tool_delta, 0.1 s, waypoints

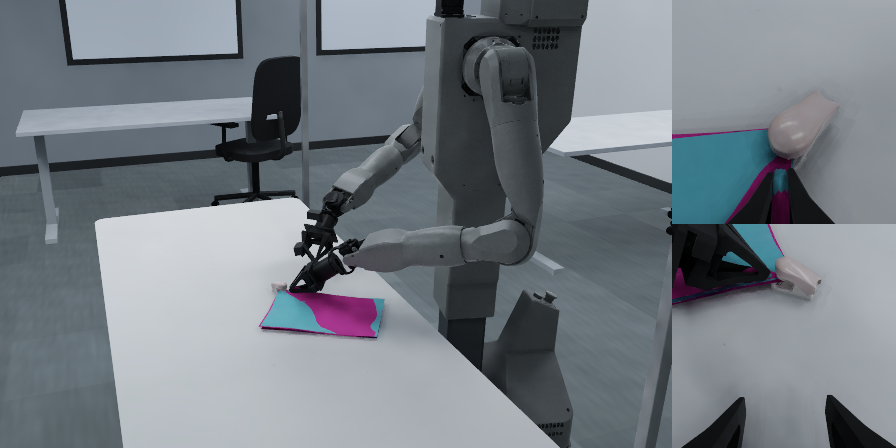R -78 809 1939, -36 52 -77, -91 -1 42, 49. L -121 841 1770, -81 58 14, 17 -1 99, 9. Base. Camera 869, 0 34 94, 100 0 0

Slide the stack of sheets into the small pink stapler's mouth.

R499500501500500500501 L502499501500500500511 B500500500
